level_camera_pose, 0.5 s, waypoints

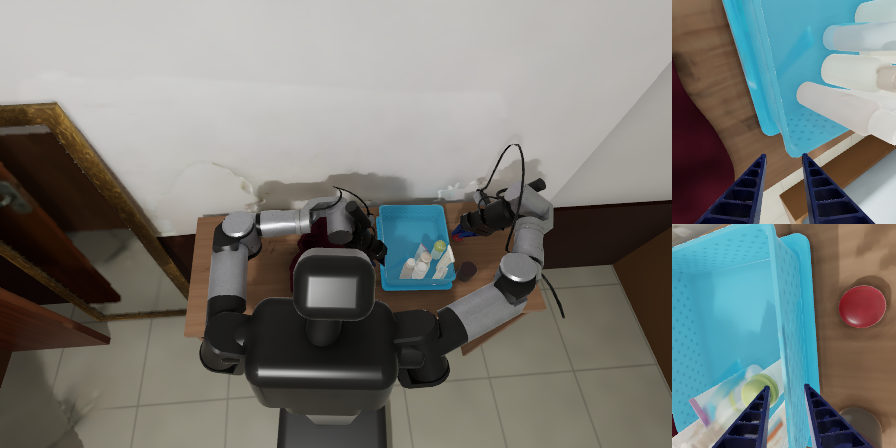R 407 1146 610, -45 87 19, 89 46 -3, 29. L 137 1143 501, 48 88 -4, 86 -48 -16, 31. Camera 1263, 0 87 49, 100 0 0
R602787403455587519589546497029 L534786375548588496586452484031

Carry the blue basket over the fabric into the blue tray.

done
